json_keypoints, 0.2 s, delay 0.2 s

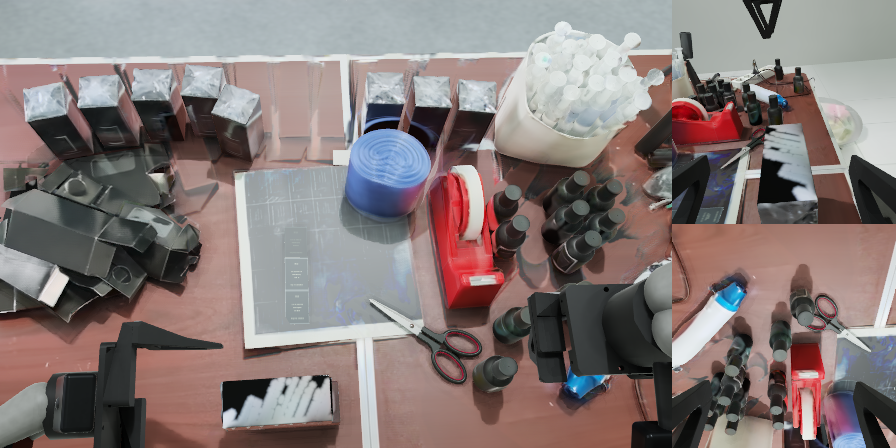R 312 -180 222, 1 0 -100, -1 100 0, 89. L 282 149 166, 2 -100 -3, -100 -2 -8, 89. Camera 228 63 745, 36 -5 -93, -3 -100 4
{"right": {"points": [310.4, -179.8, 341.7, 312.0, -234.4, 221.7, 311.1, -125.4, 221.6]}, "left": {"points": [279.9, 269.3, 169.3, 227.8, 148.5, 161.4, 336.7, 150.3, 170.3]}}

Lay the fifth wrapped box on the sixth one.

{"left": {"points": [325.3, 265.0, 222.2, 274.9, 150.6, 179.5, 383.4, 149.1, 197.5]}}
